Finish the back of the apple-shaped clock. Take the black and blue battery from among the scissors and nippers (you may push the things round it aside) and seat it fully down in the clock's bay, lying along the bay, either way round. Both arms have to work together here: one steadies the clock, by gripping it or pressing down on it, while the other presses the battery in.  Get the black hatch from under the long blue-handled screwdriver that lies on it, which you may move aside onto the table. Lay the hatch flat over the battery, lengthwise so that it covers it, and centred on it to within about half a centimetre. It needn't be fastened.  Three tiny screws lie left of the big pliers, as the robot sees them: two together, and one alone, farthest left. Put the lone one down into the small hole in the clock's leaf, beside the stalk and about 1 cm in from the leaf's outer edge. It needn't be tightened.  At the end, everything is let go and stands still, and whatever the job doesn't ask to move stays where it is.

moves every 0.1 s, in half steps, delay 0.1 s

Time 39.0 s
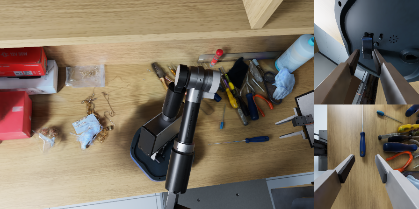C568 R618682302459591496489500599037e724656286 L520687283492590458569536563026e528663237

hold
hold
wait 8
L500480503500502500500
L497462505500504497500
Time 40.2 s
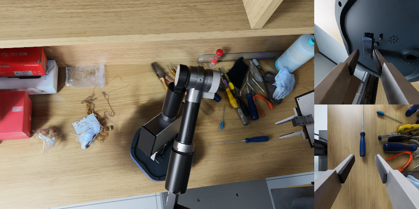C568 R618682302459591496489500599037e724656286 L520687282491590457570536562026e528663238

L487472534507524484500
L477486556514540473500
L472492566517546470500e511490538
L479496568515552469500
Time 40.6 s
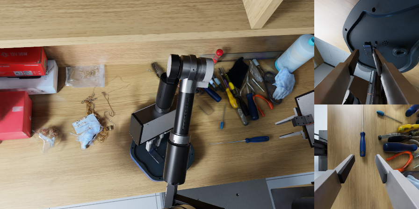C568 R618682302459591496489500599037e724656286 L516682290495593464586522545026e527662244

L477498569516554473500e433504538
L477498566518554477500e423504533
L477500566517558480500
L483502567517558483500
